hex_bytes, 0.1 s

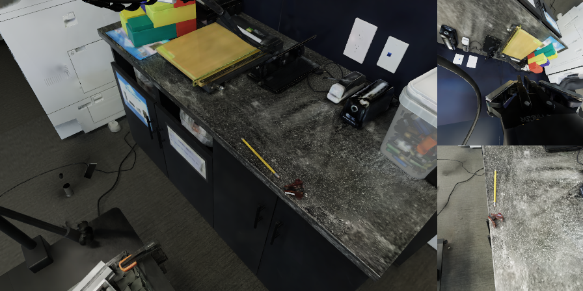R -89 290 765, 25 65 72, -94 0 33, 14. Camera 763, 0 76 65, 100 0 0

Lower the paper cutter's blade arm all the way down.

7C57EB8B88127DE80AD7E
